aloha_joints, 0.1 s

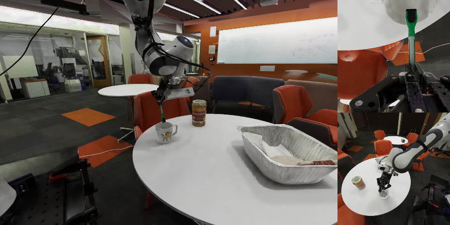R joints -31 47 51 -114 8 155 -88, 598 291 206, 2 63 -78, -100 3 1, 9. Camera 214 -420 422, 49 81 -32, 85 -53 -3
[-0.538, 0.828, 0.893, -1.988, 0.135, 2.703, -1.540, 0.11]

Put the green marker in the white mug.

[-0.533, 0.829, 0.887, -1.988, 0.135, 2.707, -1.537, 0.00]
